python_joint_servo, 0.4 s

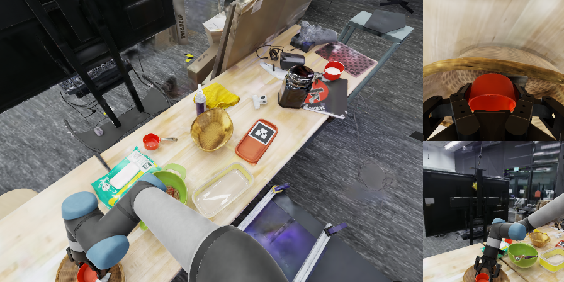R joints -183 -79 120 -119 -59 69, 442 242 36, -14 53 -84, -96 -26 0, 57. Camera 146 2 771, 29 -42 -86, -83 -56 0
arm.servo_j([-3.187, -1.387, 2.099, -2.085, -1.024, 1.203])
arm.gripper.move(0.057)

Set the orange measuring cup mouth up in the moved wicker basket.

arm.servo_j([-3.187, -1.380, 2.107, -2.098, -1.024, 1.204])
arm.gripper.move(0.017)
